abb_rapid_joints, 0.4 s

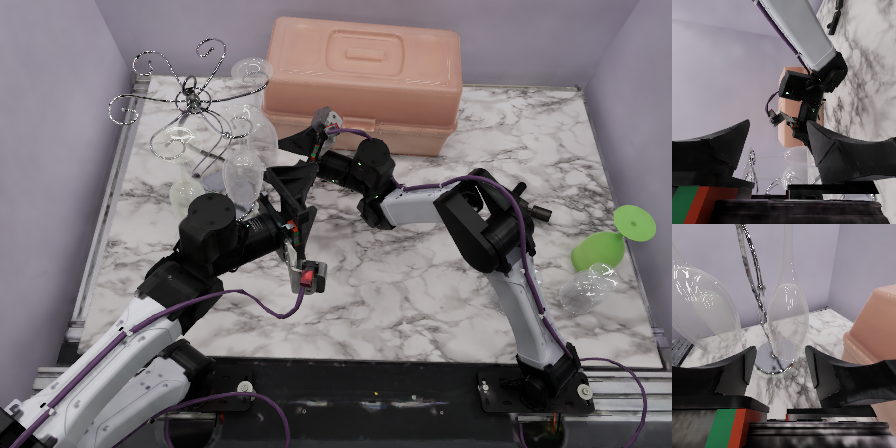R joints 41 136 83 64 -32 10, 405 178 159, 29 94 17, 96 -28 -9, 77. L joints -34 42 33 2 26 83, 243 99 288, 51 -85 -12, -22 1 -98, 91. Camera -170 86 936, 49 -3 -87, 0 -100 3
T_ROB_R: MoveAbsJ [41.5,135.7,82.6,64.4,-31.5,10.0], vmax, fine, tool0;
T_ROB_R: g_MoveTo 76.6;
T_ROB_L: MoveAbsJ [-33.8,42.3,32.8,1.9,25.5,82.6], vmax, fine, tool0;
T_ROB_L: g_MoveTo 91.2;

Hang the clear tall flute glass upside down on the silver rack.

T_ROB_R: MoveAbsJ [34.6,123.5,64.3,77.5,-35.5,12.9], vmax, fine, tool0;
T_ROB_R: g_MoveTo 77.6;
T_ROB_L: g_MoveTo 91.4;
